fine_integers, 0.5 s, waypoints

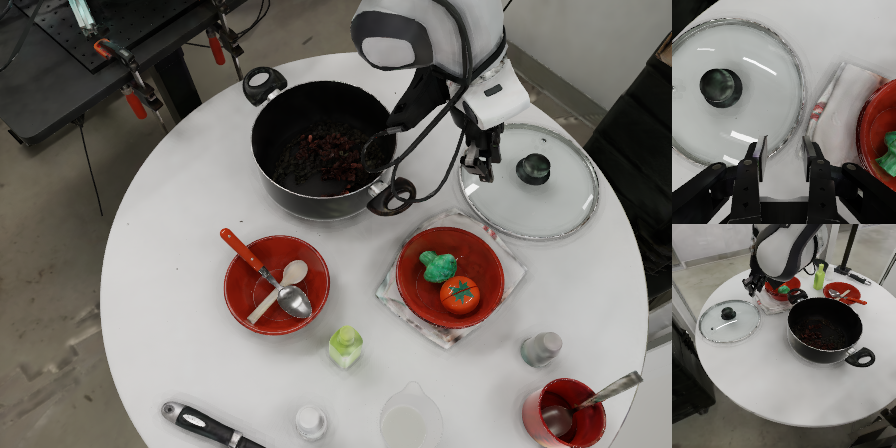R 756 146 125, 35 13 -93, 30 -95 -2, 35. Camera 878 -336 774, -32 34 -89, 74 68 -1
75643,14553,12488,-29744,-4560,-5662,3466

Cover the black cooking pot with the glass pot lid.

76926,15163,11468,-29805,-4700,-6098,3412
